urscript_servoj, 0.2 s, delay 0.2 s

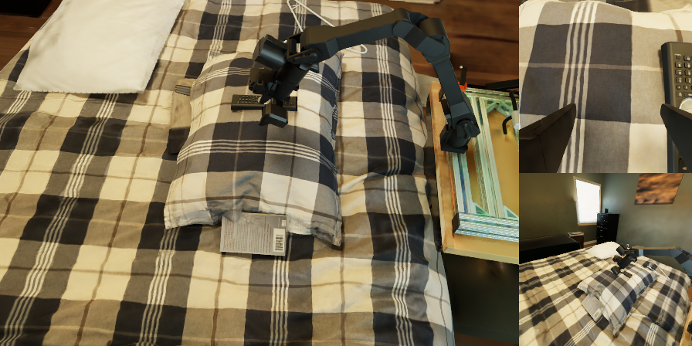R joints 8 123 102 -42 1 -2, 518 66 269, 46 4 -89, 15 -99 3, 73. Camera 381 857 1084, 11 -59 -80, -98 -18 0
servoj([0.1335, 2.1407, 1.7863, -0.7410, 0.0219, -0.0298])
rq_move(38)

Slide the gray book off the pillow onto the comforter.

servoj([0.2001, 2.1513, 1.8016, -0.7406, 0.0691, 0.0329])
rq_move(30)
